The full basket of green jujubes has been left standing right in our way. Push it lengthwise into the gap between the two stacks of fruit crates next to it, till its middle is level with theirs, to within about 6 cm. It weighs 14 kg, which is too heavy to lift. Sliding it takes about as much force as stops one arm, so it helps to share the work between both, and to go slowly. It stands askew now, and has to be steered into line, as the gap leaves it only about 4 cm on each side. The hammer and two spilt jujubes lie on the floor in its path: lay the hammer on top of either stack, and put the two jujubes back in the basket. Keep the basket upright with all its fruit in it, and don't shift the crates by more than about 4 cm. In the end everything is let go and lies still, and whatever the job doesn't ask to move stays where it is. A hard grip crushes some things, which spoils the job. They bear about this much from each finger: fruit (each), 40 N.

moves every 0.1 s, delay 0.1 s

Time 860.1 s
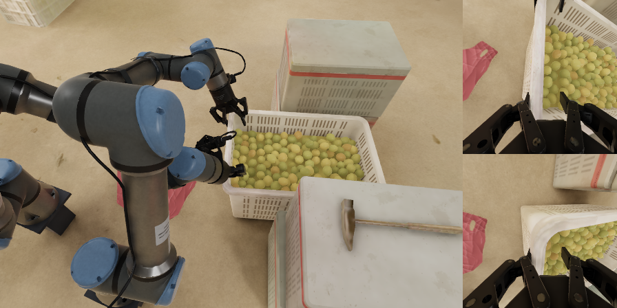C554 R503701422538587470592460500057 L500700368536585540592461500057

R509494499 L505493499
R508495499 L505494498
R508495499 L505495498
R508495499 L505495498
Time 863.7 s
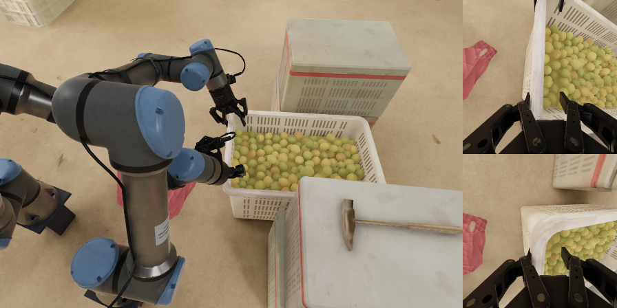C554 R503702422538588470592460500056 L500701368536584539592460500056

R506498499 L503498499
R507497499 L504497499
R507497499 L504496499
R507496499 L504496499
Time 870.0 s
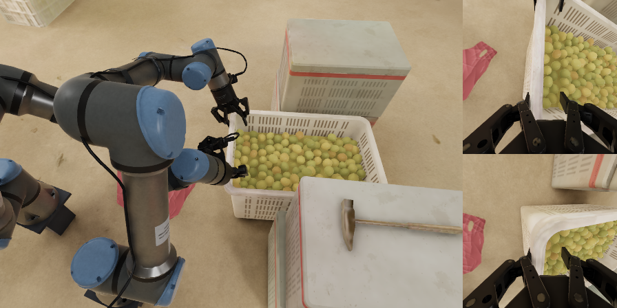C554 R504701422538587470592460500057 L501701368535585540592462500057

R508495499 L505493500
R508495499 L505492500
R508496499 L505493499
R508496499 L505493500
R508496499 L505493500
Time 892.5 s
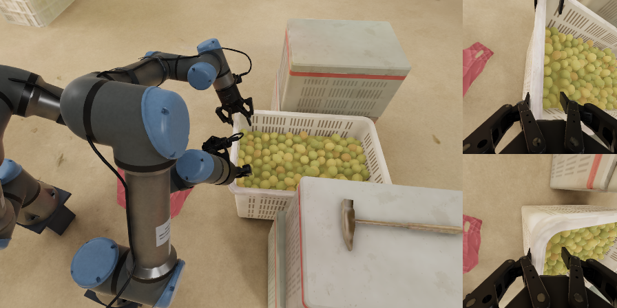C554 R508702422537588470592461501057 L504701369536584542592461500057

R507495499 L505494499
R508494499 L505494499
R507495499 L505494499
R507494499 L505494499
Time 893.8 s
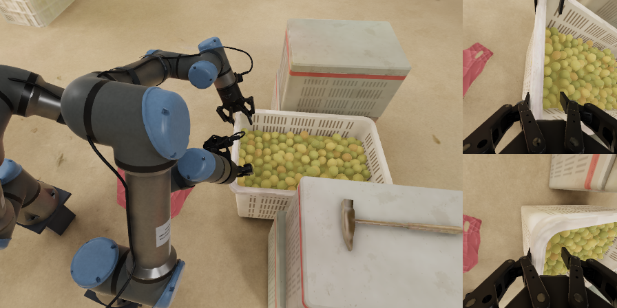C554 R509701422537588470592461501057 L505700369535584542592461500057

R507496498 L505495499
R507496499 L505495499
R507496499 L505495499
R508496499 L505495499
R508496499 L505496499
R508496499 L505496499
R507497498 L505496499
R500500500500500500500 L500500500500500500500
R500500500 L500500500
R498496499 L498498500
R498496499 L500497500
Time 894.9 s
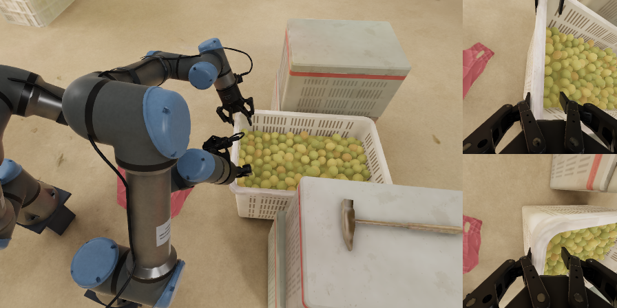C554 R509702423537588470592461501056 L504700369535584541592462500056

R497497499
hold
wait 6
R501500500501500499500 L500502500500500499500
R502501500 L500503501500500498500
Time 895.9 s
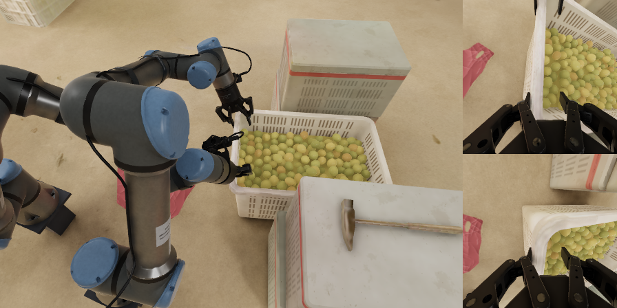C554 R508701422537588470592461500056 L504700369536584542592461500056

R502501501 L500504501
R502502501 L500505501
R502502500 L500506500
R503503500 L499507501
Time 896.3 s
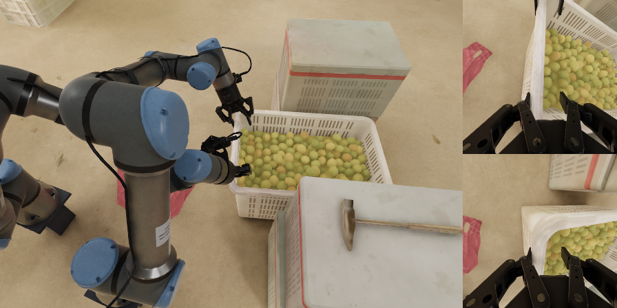C554 R508701423538588471592460500056 L504700369537583542591459500056

R503502500 L500505500
R504501500 L501503500
R504500500 L502501500
R504500499 L502500500
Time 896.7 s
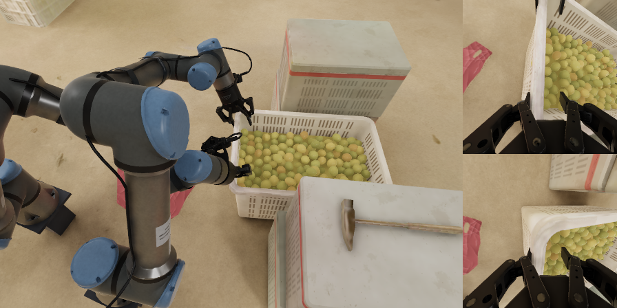C554 R509701423538588471592461500056 L505701369537583542591459500056

R505499499
R506499499 L502500500
R507498499 L503499500
R507498499 L503498499
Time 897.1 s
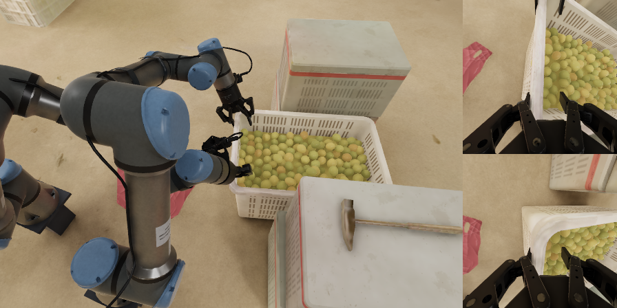C554 R509701423537588471592461500056 L505701369537583542592460500057

R507497499 L503498499
R508497499 L504497499
R508496499 L504497499
R508496499 L504496499
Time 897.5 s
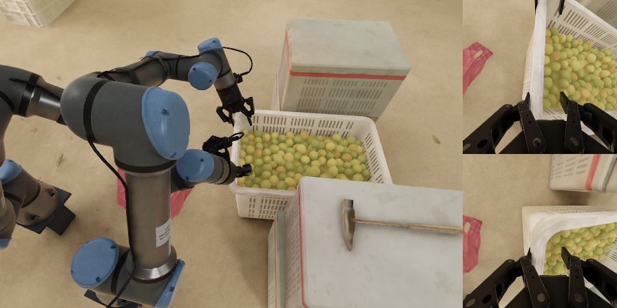C554 R509701423537588471592461500057 L505701369536583542592460500057

R509496499 L504495499
R509496499 L504495499
R509495499 L505495499
R509495499 L505495499
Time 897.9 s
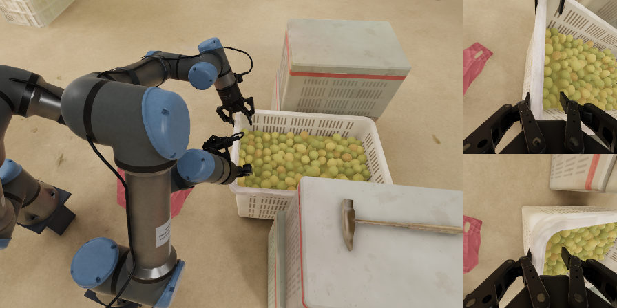C554 R509701423537588471592461500057 L505701369536584542592461500057

R509494499 L505494499
R509495499 L505495499
R509495499 L505495499
R509495499 L505494499
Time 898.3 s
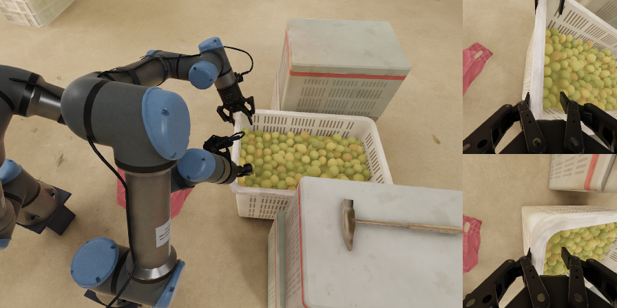C554 R509701423537588471592461500057 L505700369536584542592461500057

R509495499 L505495499
R508496499 L504496499
R509496499 L505496499
R508497499 L505496499
R509496499 L505496499
R509497499 L505496499
R509497499 L505496499
R509497499 L504497499
R509497499 L505497499
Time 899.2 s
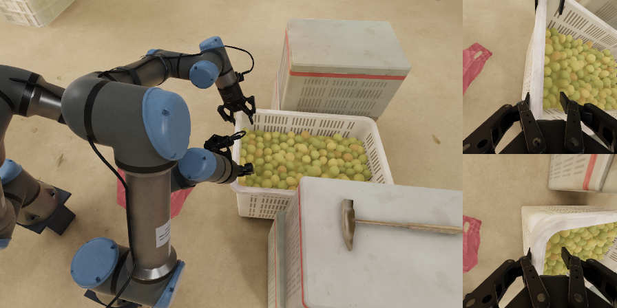C554 R510700423537588471592461501057 L506699369536584542592461500057

R509497499 L505497499
R509497499 L505497499
R509497499 L505496499
R509497499 L505497499
R509497499 L505497499
R510497499 L505497499
R510497499 L505496499
R509497499 L505497499
R510497499 L505497499
R510497499 L506497499
R510497499 L505497499
R510497499 L506496499
R509496499 L505496499
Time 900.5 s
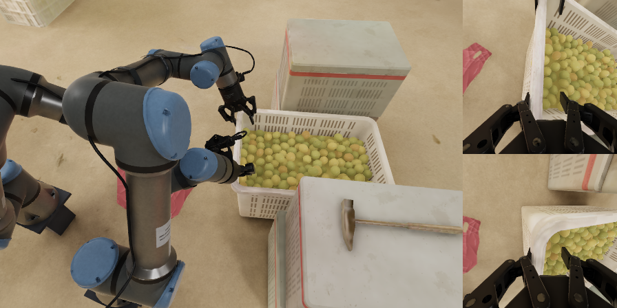C554 R511700423537588471592461500057 L507700369536584542592461500057

R509497499 L505497499
R509497499 L505497499
R509497499 L505497499
R500500500500500500500 L500500500500500500500
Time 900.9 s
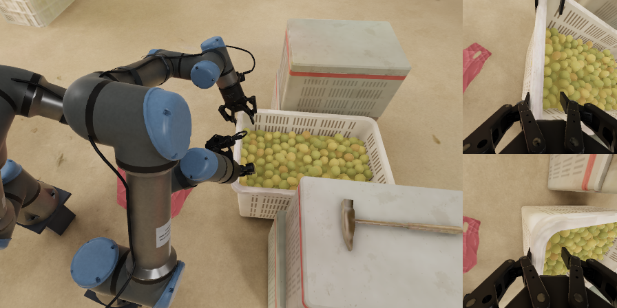C554 R511701423537588471592462500057 L506700369536584542592461500057

R500500500 L500500500
R498497499
R491500499 L499500500
R492500500 L494500500
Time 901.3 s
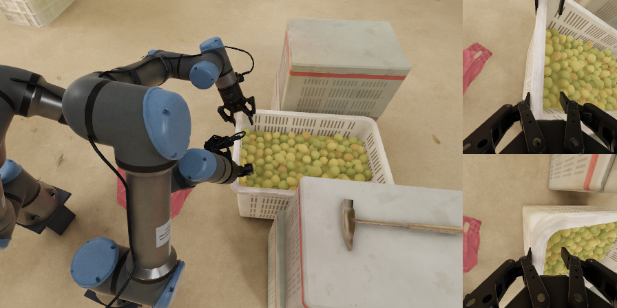C554 R509701423537588471592462500056 L506700369536584542592461500056

R496500500 L494500500
L496501500
hold
hold
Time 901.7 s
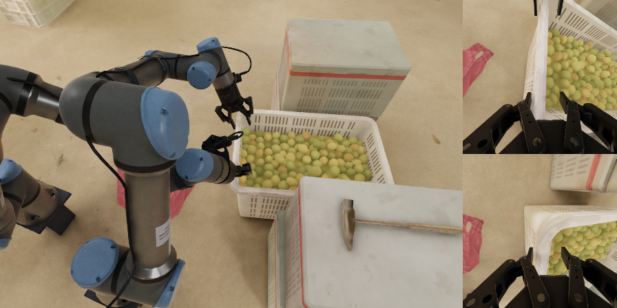C554 R508701423537588471592461500056 L504700369536583542592461500056

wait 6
R502501500500500499500 L501501500
R504501500500501497500 L502502500501500499500
R506502500 L503503500
R505504500 L502503500
R505505500 L502504499
R506504500 L503503500
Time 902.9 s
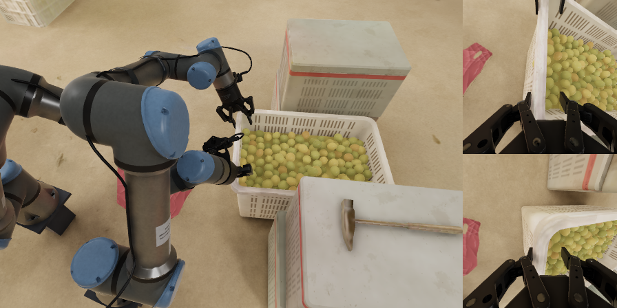C554 R509701423539587471591459500056 L505701370536583543592460500056

R506502500 L503501499
R504501499 L502499499
R504500499 L502497499
R504500499 L502497499
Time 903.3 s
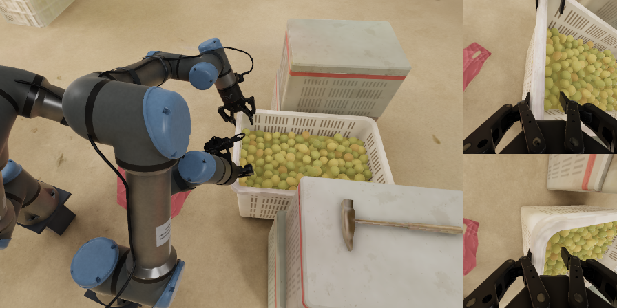C554 R510701423539587470591459500056 L506701370536583543592460500056

R505499499 L502497499
R506499499 L502497499
R506499499 L502496499
R507498499 L503496499
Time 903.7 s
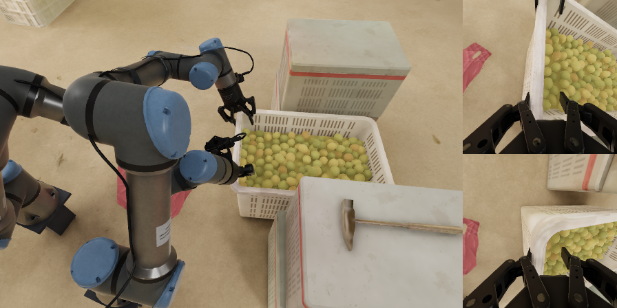C554 R510701423538588470592460500056 L506701370536583542592461500056

R507498499 L503495499
R507497499 L503494498
R508497499 L504494498
R508496499 L504494498
